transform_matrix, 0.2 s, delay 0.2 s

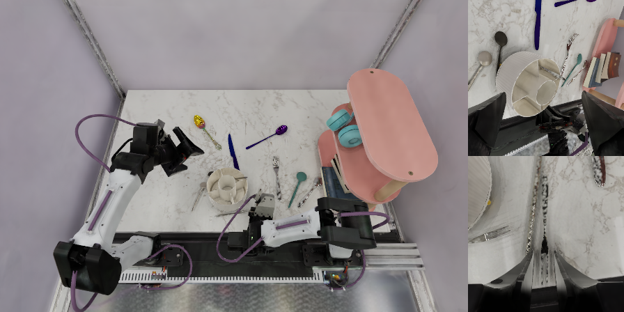R 123 -62 26, 77 -10 -63, -13 -99 0, 24. L 273 171 213, 56 -48 -68, 26 -68 69, 86. Camera -144 24 956, 50 1 -87, 0 -100 -1
right matrix: 0.621 -0.129 0.774 0.123 -0.082 -0.992 -0.099 -0.062 0.780 -0.002 -0.626 0.026; gripper: 0.024
left matrix: 0.790 0.257 0.557 0.273 0.557 -0.681 -0.476 0.171 0.256 0.686 -0.681 0.213; gripper: 0.086

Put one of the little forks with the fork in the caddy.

right matrix: 0.613 -0.143 0.777 0.124 -0.099 -0.990 -0.105 -0.061 0.784 -0.013 -0.621 0.017; gripper: 0.025
left matrix: 0.790 0.256 0.557 0.273 0.556 -0.680 -0.477 0.171 0.257 0.687 -0.680 0.213
